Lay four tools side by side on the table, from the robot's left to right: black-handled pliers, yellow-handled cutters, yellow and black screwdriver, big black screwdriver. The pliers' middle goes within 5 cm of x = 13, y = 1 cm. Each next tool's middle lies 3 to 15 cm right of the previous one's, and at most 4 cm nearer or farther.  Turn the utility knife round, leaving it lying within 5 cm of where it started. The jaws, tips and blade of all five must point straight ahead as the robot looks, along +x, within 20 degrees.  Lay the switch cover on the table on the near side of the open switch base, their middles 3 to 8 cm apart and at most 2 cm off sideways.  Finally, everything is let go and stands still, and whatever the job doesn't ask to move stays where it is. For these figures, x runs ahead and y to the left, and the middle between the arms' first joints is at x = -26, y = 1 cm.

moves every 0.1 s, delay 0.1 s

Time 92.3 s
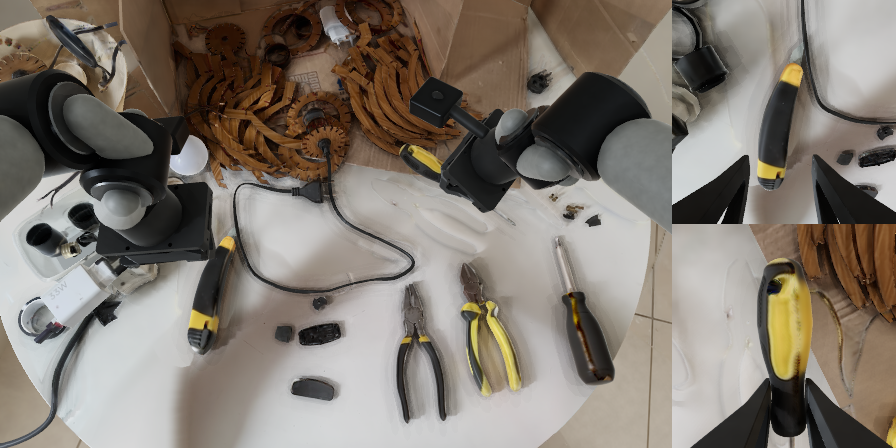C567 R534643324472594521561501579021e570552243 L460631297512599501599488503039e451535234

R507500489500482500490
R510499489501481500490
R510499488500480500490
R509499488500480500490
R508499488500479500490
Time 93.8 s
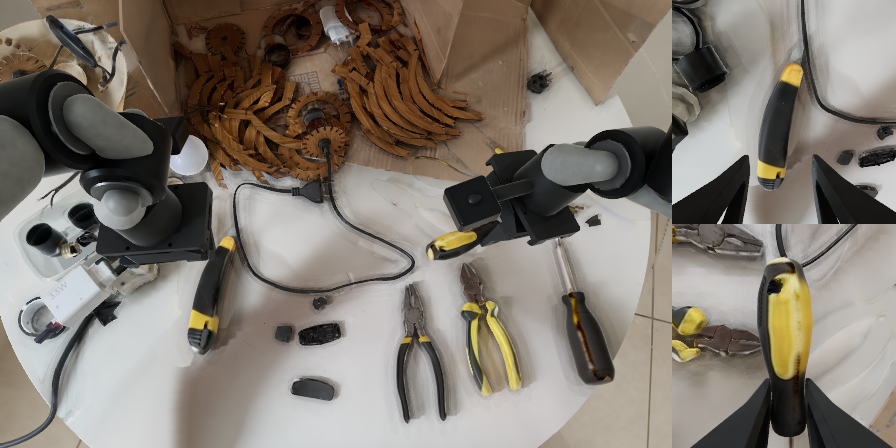C567 R543642305467594488463499593021e584547239 L460631297512599501599488503039e451535234

R509502486499481499490
R510503486499481499490
R508502486499480500490
R509503486499480499490
R506503485499479499490
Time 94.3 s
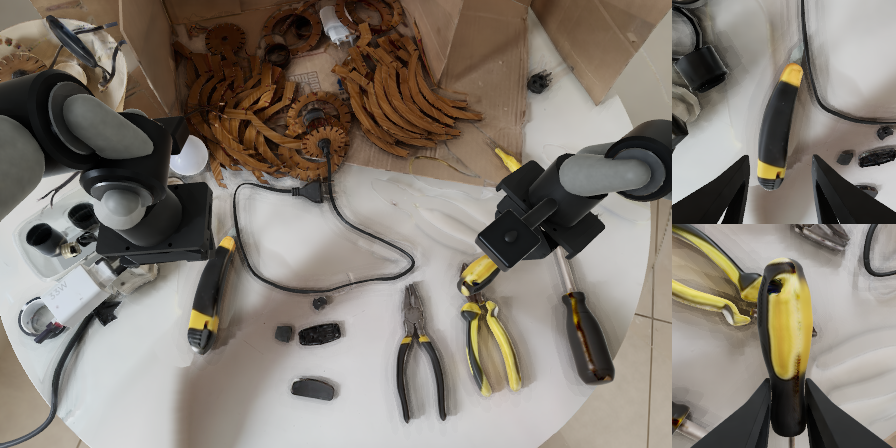C567 R548642299473594478434499575021e583548239 L460631297512599501599488503039e451535234

R504503485499479500490
R505503486499480500490
R507503485499480499490
R506503485499479499490
R506502485499479499490
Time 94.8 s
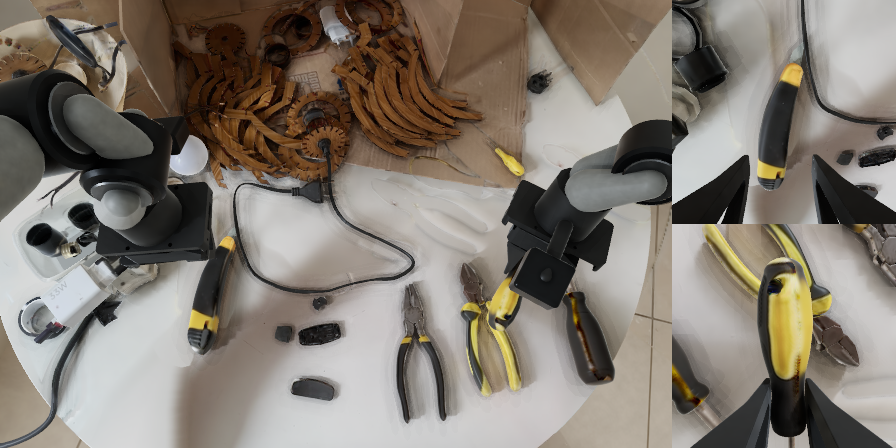C567 R551642293483594471412498548021e581550240 L460631297512599501599488503039e451535234

R506503485499480499490
R506503485499480499490
R506503487499481500490
R502503492499488501490
R502503492499490500490
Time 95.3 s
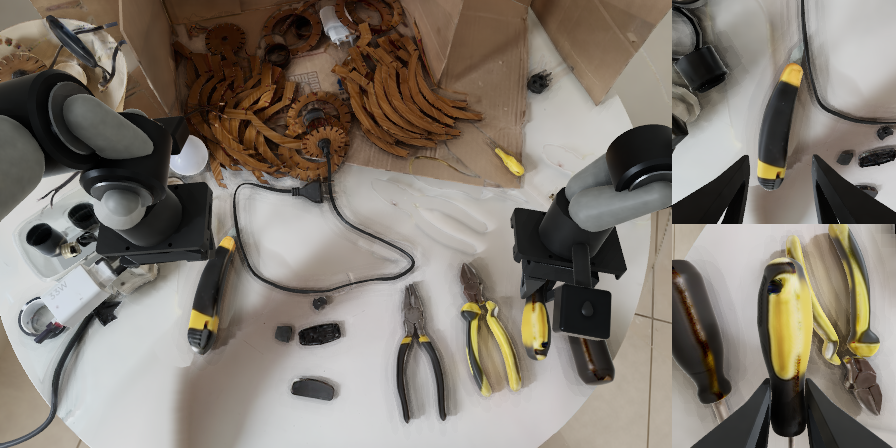C567 R555642287494594467401500516021e579551241 L460631297512599501599488503039e451535234

R503503490500487500490
R502502492500490500490
R499505495499495501490
R504508497499498500490
R503511496499498500490
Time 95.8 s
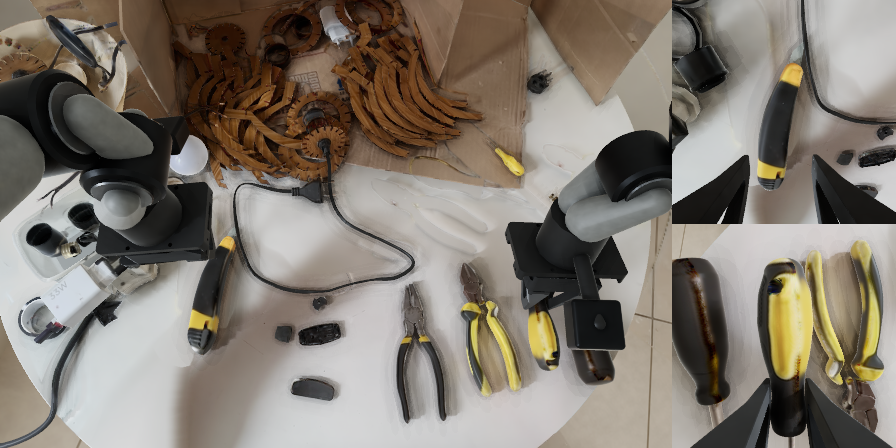C567 R556643285499594467400500503021e579553242 L460631297512599501599488503039e451535234

R499510495499497500490
R498508496
R497507497
R497507498
R498507497
